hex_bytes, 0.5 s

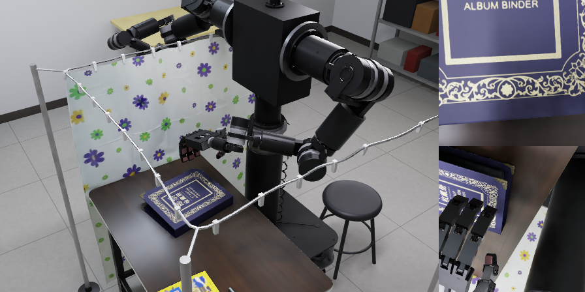R -249 1035 2069, 0 100 3, 97 1 -25, 117, tips -37 85 167, 68 210 227, 66 238 202, 64 257 169. L -38 1199 1662, 42 49 76, 83 -55 -10, 101, tips -30 -94 162, 19 -201 202, 12 -226 177, 12 -243 145. Camera 1386, 0 56 83, 100 0 0

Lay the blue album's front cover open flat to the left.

80080080080080080000080080080080080080080080080080080080080449A8788BF7F472F2E3800800800800800800800800800800800800
